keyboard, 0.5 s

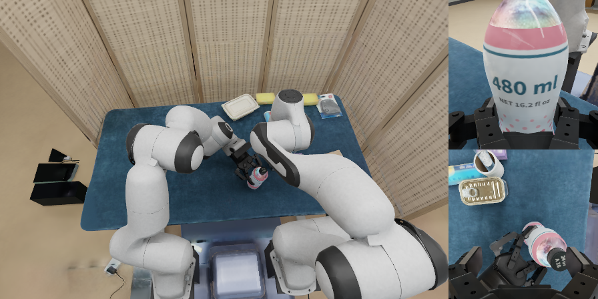R 170 880 503, -2 100 1, 5 1 -100, 85. L 120 1055 467, 60 43 -67, -75 1 -67, 51. Camera 1159, -2 86 51, 100 3 0

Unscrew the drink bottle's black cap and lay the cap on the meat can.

R> a21 s10 l1 x1 L> a2 f9 w1 k4 q2 l2 x40
